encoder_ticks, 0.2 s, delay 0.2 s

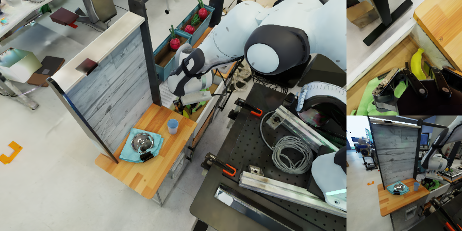R joints -8 74 -3 -84 26 146 5, 569 -90 -53, -14 22 -97, 61 78 9, 42. Camera 316 408 848, 29 -43 -86, -83 -55 0
1955,2889,2010,1090,2344,3709,2106,42

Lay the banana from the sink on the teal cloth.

1956,2943,2012,1148,2348,3720,2116,42
